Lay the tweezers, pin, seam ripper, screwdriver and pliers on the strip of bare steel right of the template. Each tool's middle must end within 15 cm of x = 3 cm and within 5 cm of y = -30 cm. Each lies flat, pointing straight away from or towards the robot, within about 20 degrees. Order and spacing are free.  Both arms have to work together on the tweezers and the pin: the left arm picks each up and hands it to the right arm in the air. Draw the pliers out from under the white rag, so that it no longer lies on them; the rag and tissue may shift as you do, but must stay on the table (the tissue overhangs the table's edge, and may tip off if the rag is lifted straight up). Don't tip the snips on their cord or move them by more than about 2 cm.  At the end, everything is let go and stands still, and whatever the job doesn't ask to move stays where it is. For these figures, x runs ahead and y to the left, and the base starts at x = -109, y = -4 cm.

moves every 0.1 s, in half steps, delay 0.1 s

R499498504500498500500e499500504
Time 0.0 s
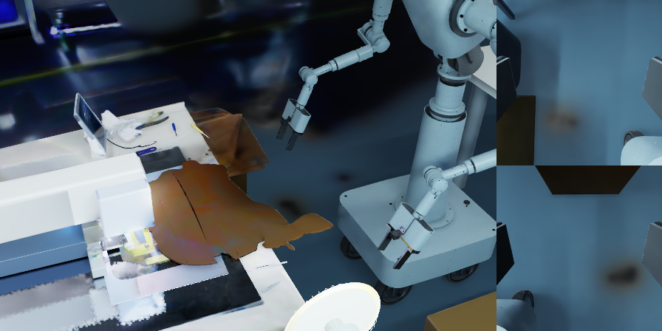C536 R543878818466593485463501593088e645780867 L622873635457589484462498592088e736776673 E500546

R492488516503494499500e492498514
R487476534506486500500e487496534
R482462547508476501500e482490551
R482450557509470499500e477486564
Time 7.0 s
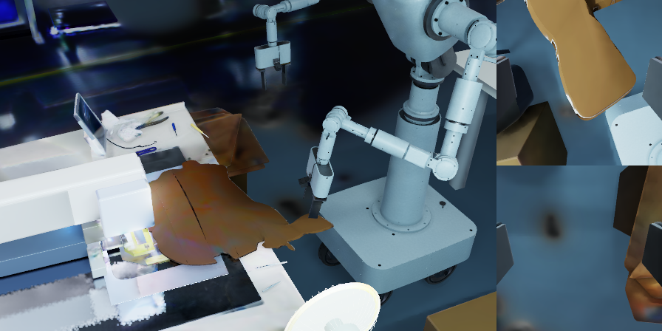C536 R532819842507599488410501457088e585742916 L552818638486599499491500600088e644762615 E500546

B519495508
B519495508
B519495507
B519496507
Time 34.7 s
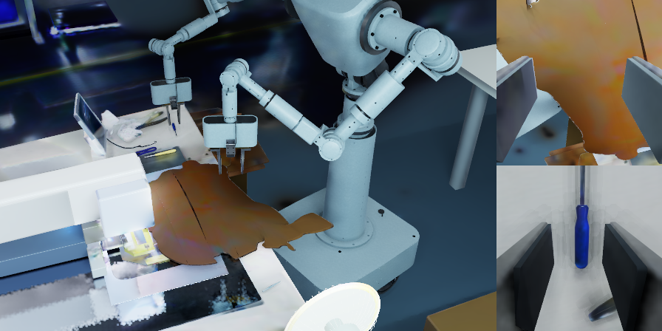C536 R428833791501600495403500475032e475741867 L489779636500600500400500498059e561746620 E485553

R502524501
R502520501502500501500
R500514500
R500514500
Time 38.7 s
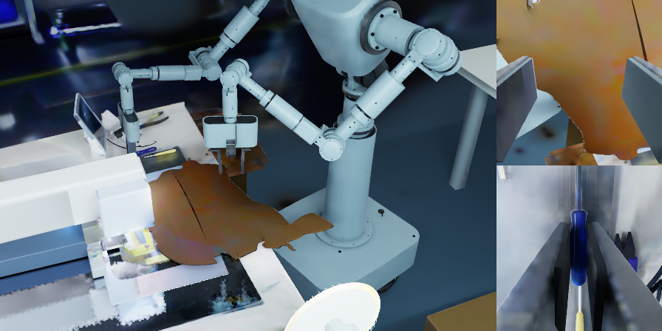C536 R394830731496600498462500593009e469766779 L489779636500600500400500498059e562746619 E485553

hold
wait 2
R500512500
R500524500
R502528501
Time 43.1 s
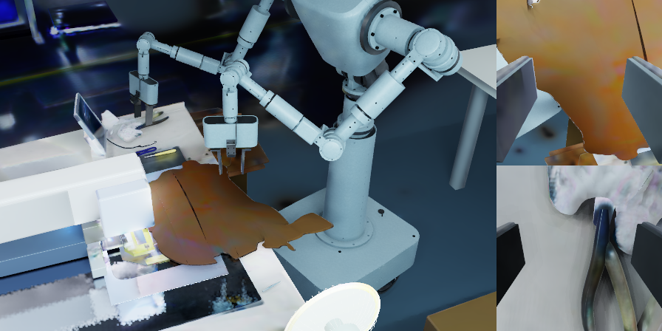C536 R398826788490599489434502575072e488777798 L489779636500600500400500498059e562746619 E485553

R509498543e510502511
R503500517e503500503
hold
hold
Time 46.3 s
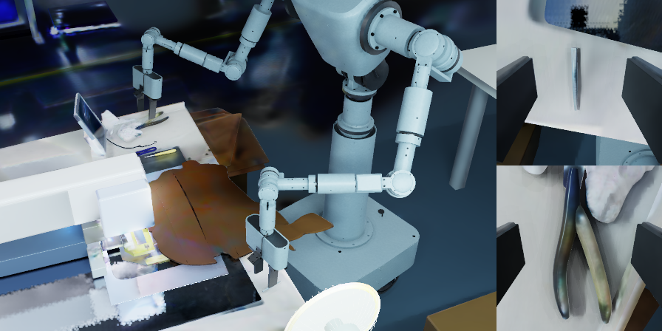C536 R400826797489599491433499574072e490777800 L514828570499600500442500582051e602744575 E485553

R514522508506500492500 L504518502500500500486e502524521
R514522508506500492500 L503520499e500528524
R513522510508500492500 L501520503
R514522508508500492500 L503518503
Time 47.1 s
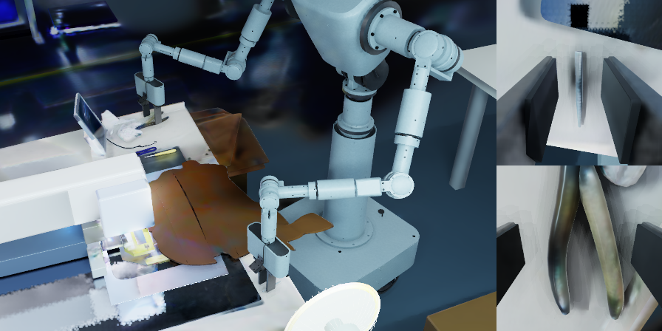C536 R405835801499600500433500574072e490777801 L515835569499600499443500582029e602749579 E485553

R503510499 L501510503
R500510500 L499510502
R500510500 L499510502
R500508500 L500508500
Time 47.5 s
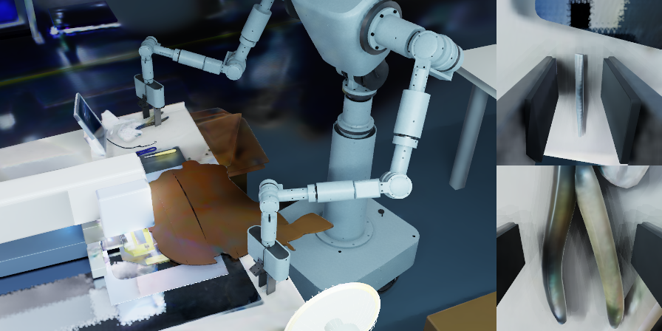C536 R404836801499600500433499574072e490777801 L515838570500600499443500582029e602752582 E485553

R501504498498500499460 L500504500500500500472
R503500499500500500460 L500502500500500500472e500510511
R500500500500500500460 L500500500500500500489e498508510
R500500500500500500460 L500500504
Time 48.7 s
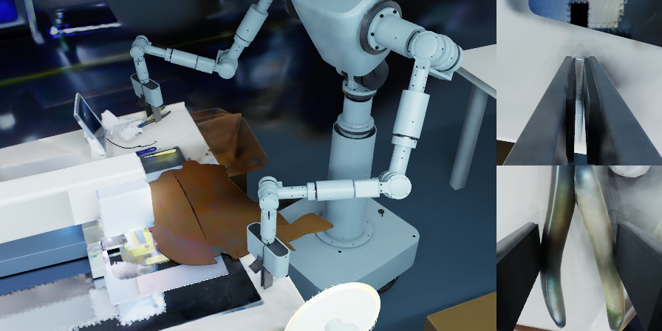C536 R407832801512599511434500575048e482774799 L515835571500600500443500582005e602753583 E485553

R499480497511504485490 L498484504500484500497e496516518
R505474498518506479490 L494480508500466500497
R503470499518506479490 L493480510500464500497
R503472499516506479490 L495480511500466500497
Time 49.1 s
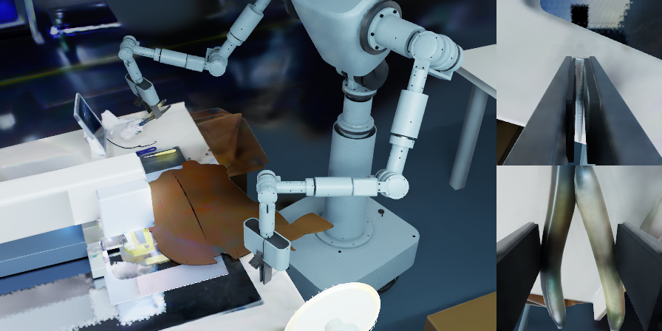C536 R408827801526594521438500578048e473770796 L514831572500600499430501571005e601754585 E485553

R510484502509506489490 L497484507500470500497
R520496504503508499490 L498490504499476502497
R526502510500508500490 L498494504499476502497
R526502510500508500490 L498494504500476500497
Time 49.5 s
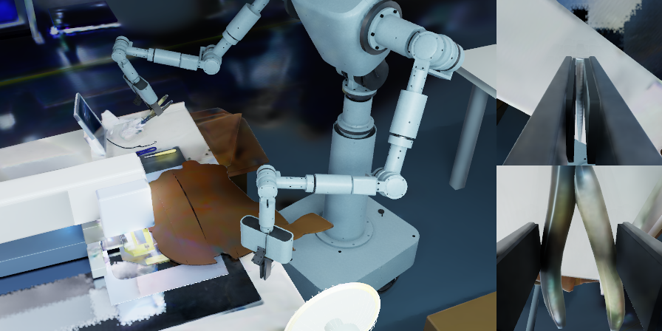C536 R411824802534591525442500581048e469768794 L514828573500600499415500553005e600756588 E485553

R526502510500510500490 L498492504500476500497
R525502509500508500490e519512522 L498492504500476500497e492514523
R526502510500508500490e521512522 L498492504502476501497e491514525
R526502511500508500490 L498494505502476501497
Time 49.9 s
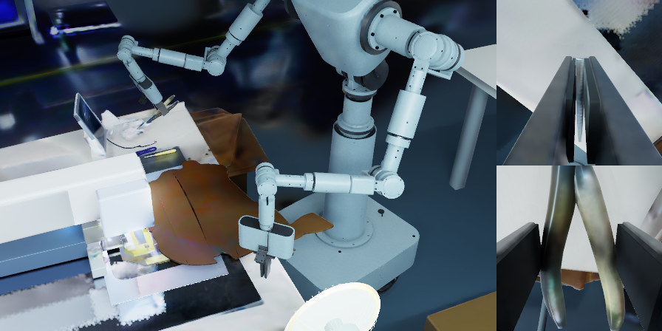C536 R417825803536591522447500585048e473770797 L514826574500600499407500536005e599758591 E485553

R524502511500508500490 L498494504500476500497
R515502507 L498496504500486500497
R514498504500502500490 L498494504500486500497
R515492505500504500490 L498490504500480500497
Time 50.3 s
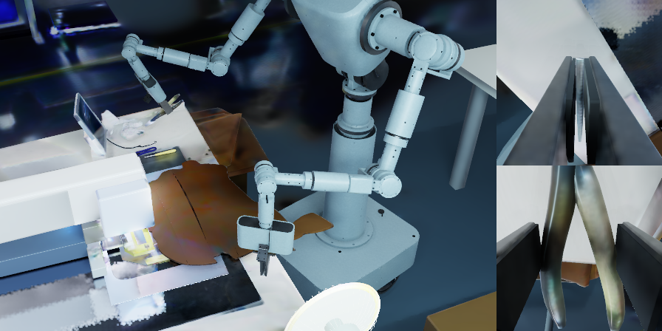C536 R421825805537591521451500587048e476772799 L514825574500600499402500522005e598760594 E485553

R516492507 L496488505500480500497
R509496504 L497492503500488500497
R505488502497502507490 L498488505
R508478501493502516490 L497480507
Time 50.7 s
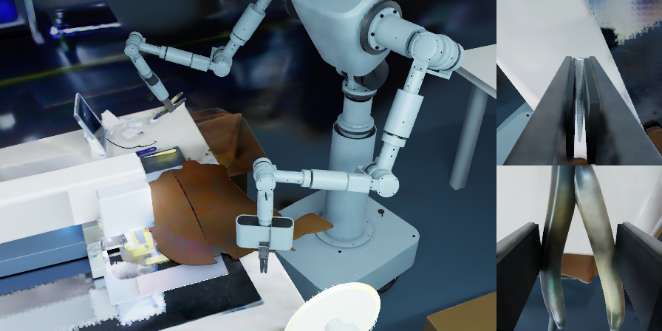C536 R423823806536591520453499588048e479773800 L513823575500600499401500510005e597760596 E485553

R509480504493500516490 L495476506
R511480505492500514490 L496476509
R509476504491500516490 L496476509
R509478504493500516490 L496478509
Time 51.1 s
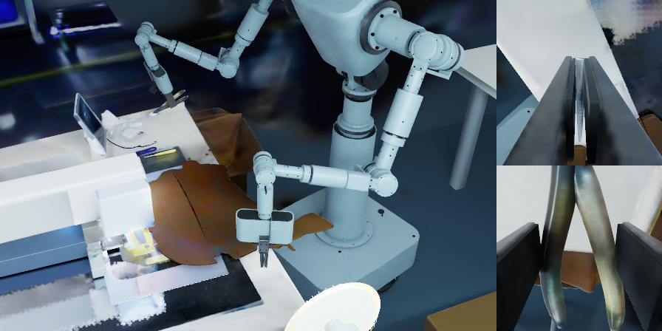C536 R425818806525596514454499589048e485776802 L513819577501600499401501510005e596760596 E485553

R507490503496500509490 L496486505
L497496501
hold
hold
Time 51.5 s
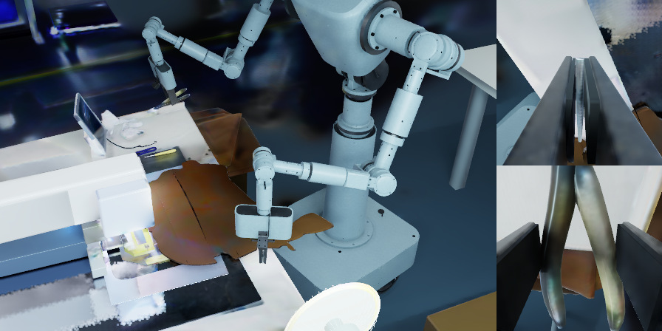C536 R426815807519598511454499589048e489777802 L513817578500600499401500510005e595760596 E485553

hold
R496506485e500500491
R488524444499504502490e503502464
R481542391499510506490e510502432
R478548342498512510490e514500408
R479546305494512513490e519494393
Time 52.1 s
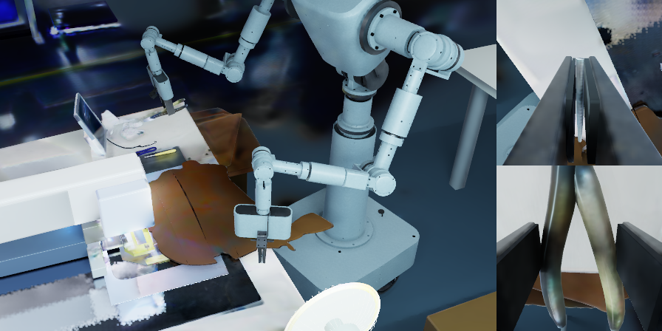C536 R423822791516598510459498591048e491777793 L512817579500600499401500510005e595760596 E485553

R482536282494510515490e521486387
R490520279491508516490e522480391
R497504298491506516490e522478405
R503494340493504512490e520478426
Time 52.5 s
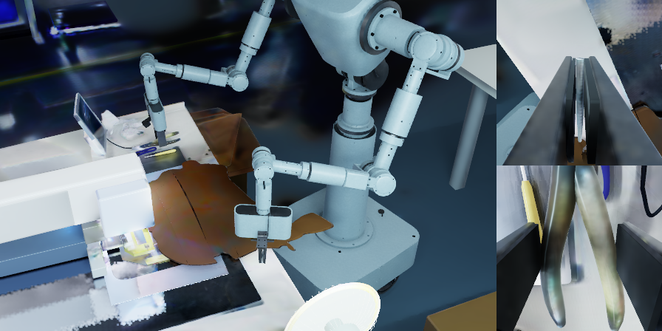C536 R419829746505600504468498595048e495774772 L512817578500600499401500510005e595760596 E485553

R504492401494502508490e513486456
R504496462e506496485
R501500494
hold
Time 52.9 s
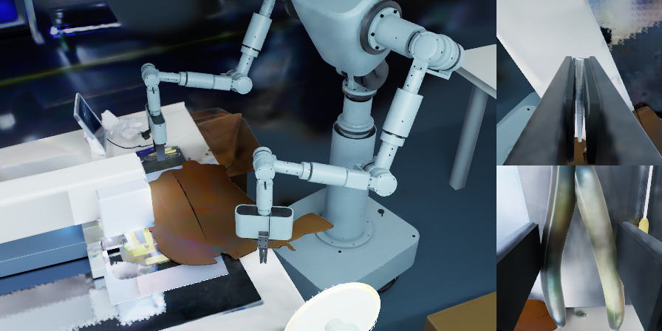C536 R420829728500600500468500595048e497772762 L513817578500600499400500510005e595760596 E485553

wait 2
R499510502
R499524502
R501528503
R503528503
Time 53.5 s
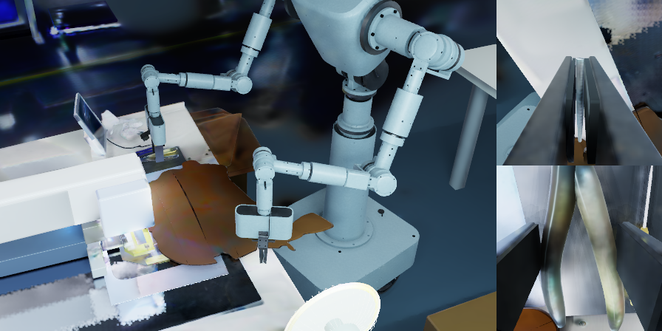C536 R419831727499600500469499595048e497772762 L513817578500600499401500510005e595760596 E485553

R501526503
R501516503
R501510503e494504513
R500512500e493504515
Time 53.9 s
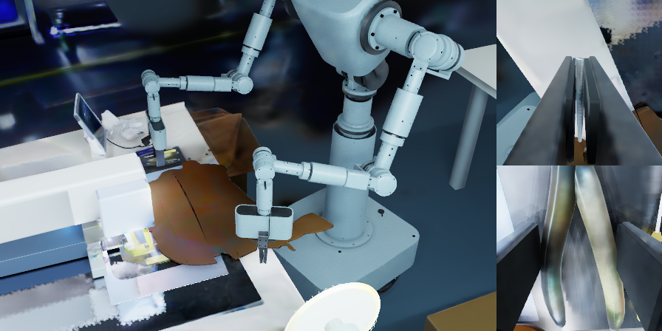C536 R419835728499600500469500595048e498773763 L513817578500600499401500510005e595760596 E485553

R499508502500500500514
R501502503500500500513
R502502501500500500508
hold
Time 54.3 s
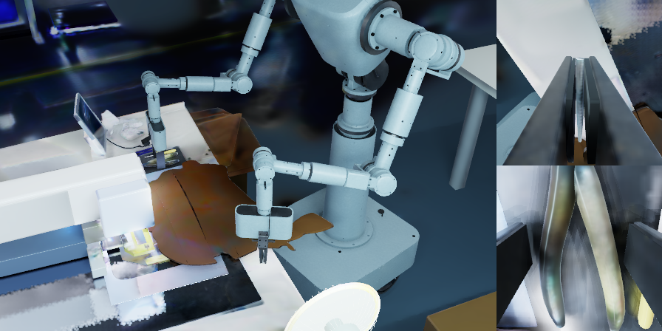C536 R419836728499600500469500595062e497773765 L513817578500600499401500510005e595760596 E485553

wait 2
R500488500
R499476502
R500472500
R502474496500500500475
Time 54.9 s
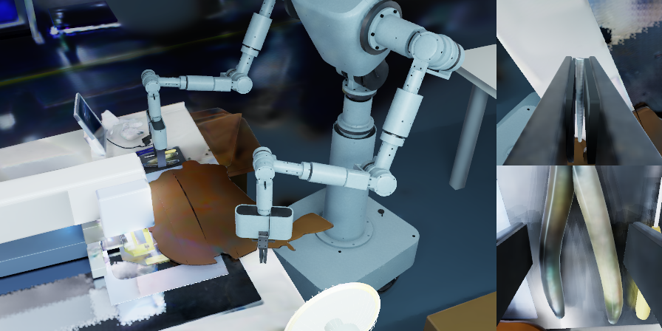C536 R420834728500600500469500595062e497773765 L513817578500600499401500510005e595760596 E485553

R505476494500500500475
R506474492500500500491
R507476490
R502488495
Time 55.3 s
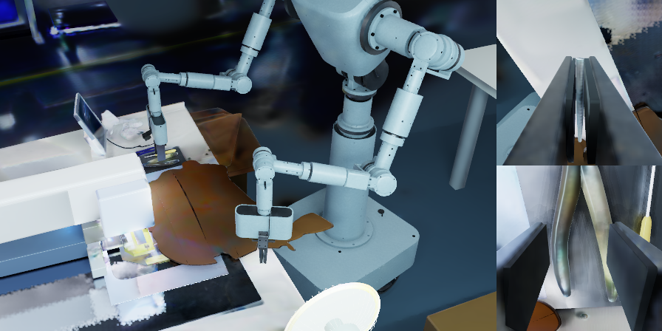C536 R421829727500600500469500595038e497773764 L513817578500600499401500510005e595760596 E485553

hold
hold
hold
R506494481497492503500e505500498
R526478426490472509500e519502491
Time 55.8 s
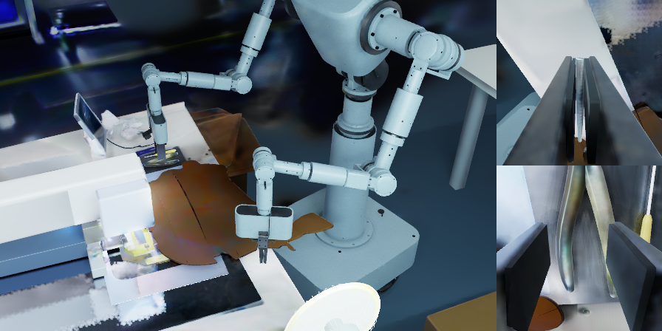C536 R421827726500600500468500595037e498772763 L513817578500600499401500510005e595760596 E485553

R558456360481446513500e535502481
R598432309472424518500e548500475
R641412285468410523500e560500474
R678396286465404526500e563498476
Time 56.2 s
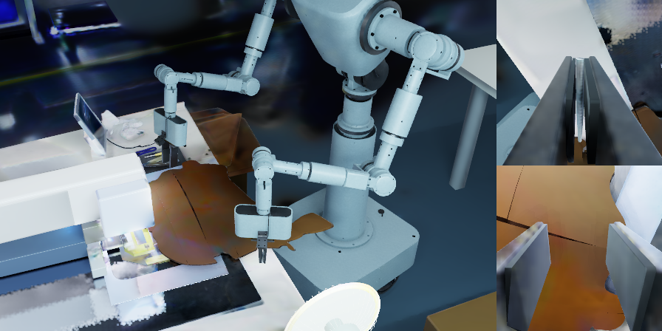C536 R437815693492598481428508569037e505772759 L512817578500600499401500510005e595760596 E485553

R702388305463408525500e560498478
R704392345466418522500e552496481
R671410394473436516500e541496486
R607444442483464508500e526496492
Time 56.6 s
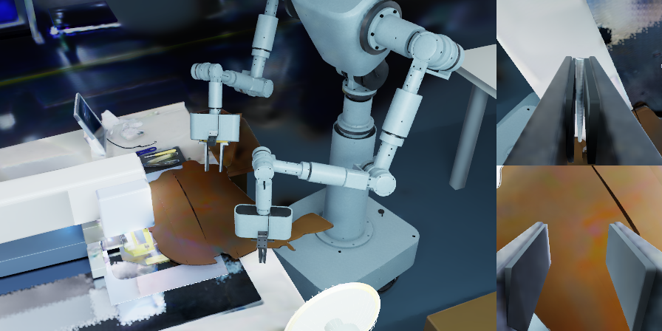C536 R479792654498587451400503508037e517772755 L512817578500600499401500510005e595760596 E485553

R539480480494488504500e510498498
R505498498
hold
hold
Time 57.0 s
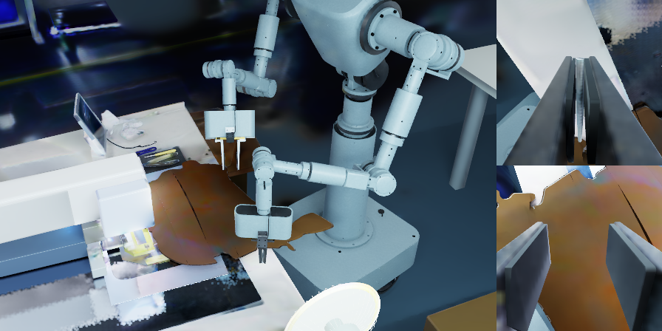C536 R488787649502585447400500497037e519772754 L512817578500600499401500510005e594760597 E485553

hold
L486496527e487502514
L454482598503494499497e450504548
L419458676503490497497e411498587
L401430721503490499497e388486614
L407408723501490503497e390474624
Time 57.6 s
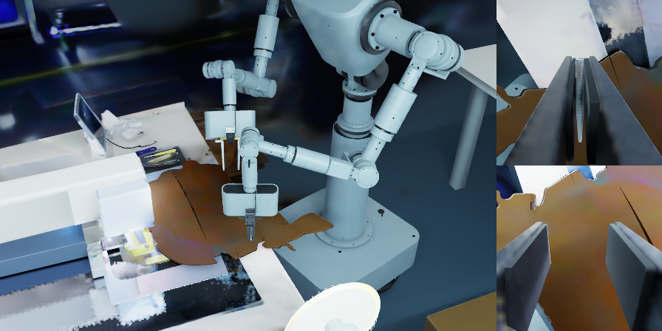C536 R489787649502585447400500497037e519772754 L501810604502600501400502503005e583759609 E485553

L428406689498490504497e412468609
L458434619498494504497e446476572
L481474546e481490529
L497496507
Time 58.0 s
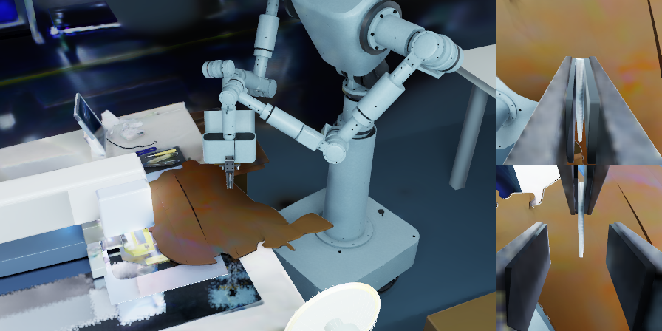C536 R488787650501585447400500497037e520772754 L488794638500600500400500498005e566754628 E485553

hold
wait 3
L500488504
L502478510
Re467506510 L502476510
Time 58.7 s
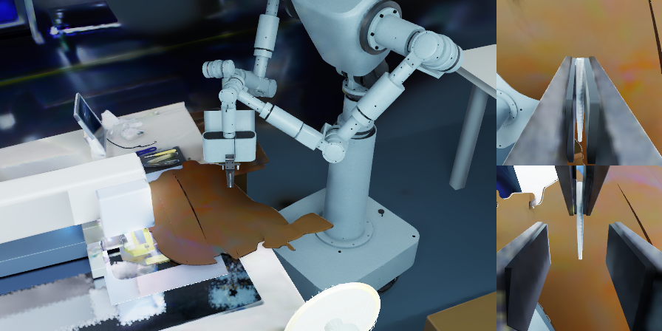C536 R488787650501585447400500497037e519772754 L488793639500600500400500497005e565754628 E485553

Re458506512 L500478509e493484471
L500480509e494482464
L502482501
R503500499501500498463 L500492500
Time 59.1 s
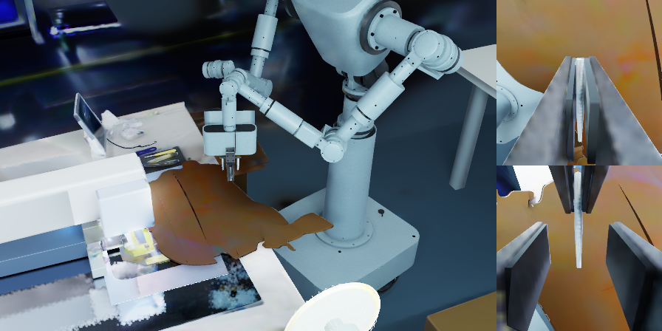C536 R488788650501585447400500497037e515773756 L489789640500600500400500497005e564751625 E485553

R503500499501500498463e473502508
R500500500500500500482e477504507
hold
hold
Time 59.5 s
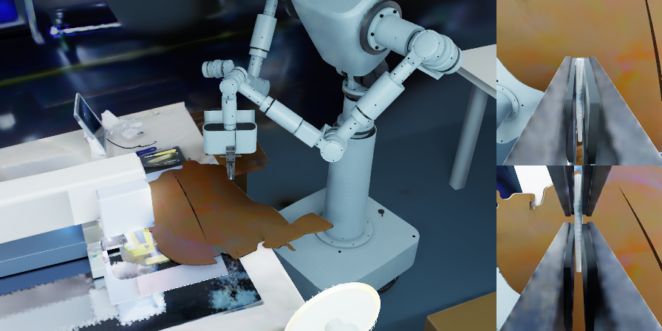C536 R488787650501585447400500497004e513773756 L489788641500600500400500497005e564751625 E485553

hold
L500500500500500500521
L500498500500500500521
L500500500500500500508
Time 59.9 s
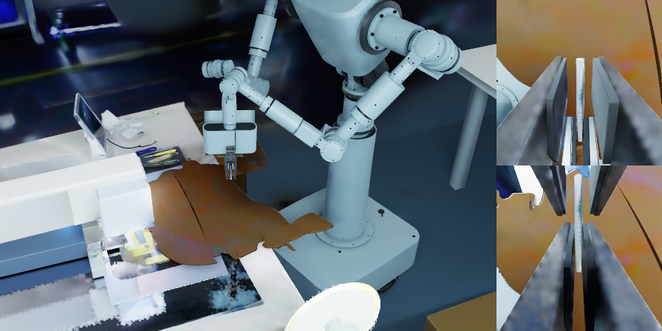C536 R488787650501585447400500497004e513773756 L489788641500600500400500497021e563751625 E485553

hold
hold
hold
R500490504 L500488496500500500534
R501480512 L500478489500500500534
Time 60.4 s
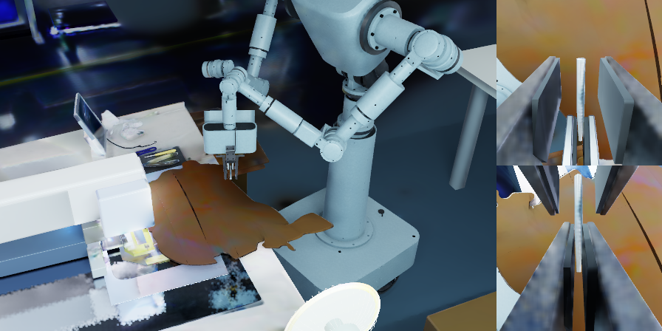C536 R488787650501585447400500497004e513773756 L489787640500600500400500497034e563750625 E485553

R499476513 L500474489499500502516e493482471
R499476513e476500505 L500474489e494480469
R499476513e473500506 L500474485
R497476512 L499474487
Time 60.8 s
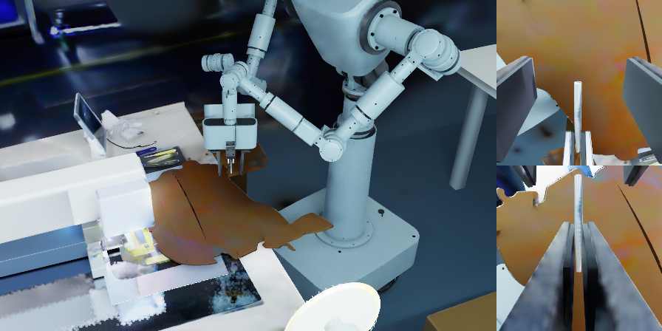C536 R488783653502585448400500497004e510772756 L489782639500600500400500497059e562748621 E485553

R499486506 L499486493
hold
hold
hold
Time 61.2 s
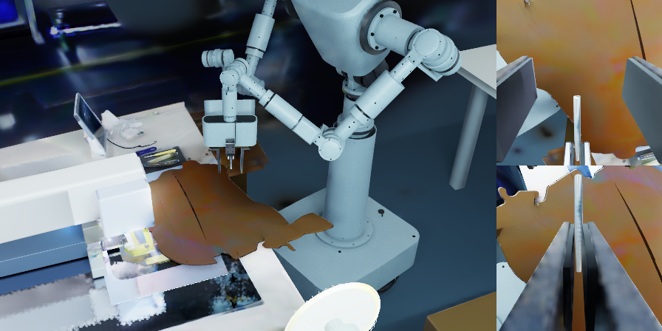C536 R488780654501585448400500497004e508772757 L489779637499600499400499497059e561746620 E485553

R473512501501508498497e495502507
R401548511502530495497e479508523
R314592534505558493497e461514544
R244624575507580494497e447516560
R206640626506590496497e440514572
